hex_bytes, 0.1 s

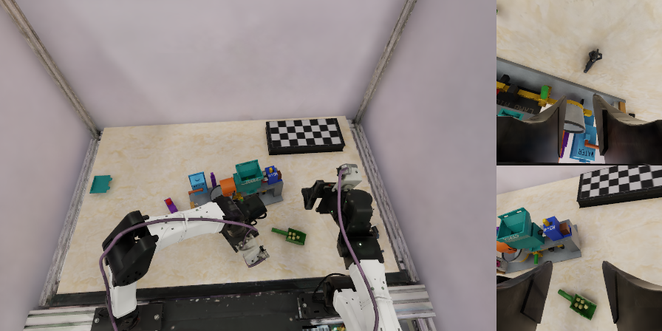R 201 758 427, -26 29 92, 94 30 17, 70. L -49 907 375, 9 98 17, -79 17 -59, 39. Camera 983, 0 83 56, 100 0 0

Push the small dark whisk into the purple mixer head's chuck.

8008008008008008003748077FA81D7CB7F888893F
